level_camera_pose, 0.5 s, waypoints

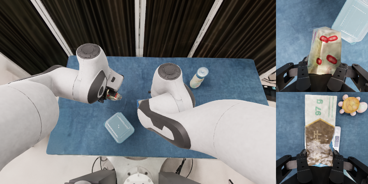R 96 740 239, 0 100 0, 2 0 -100, 46. L -146 710 290, 0 100 0, -38 0 -92, 42. Camera 850, 0 92 39, 100 0 0
R524685310500600500502500400046 L464677323500600500462500408042

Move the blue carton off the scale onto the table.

R514685334500600500502500400046 L466677312500600500462500408041
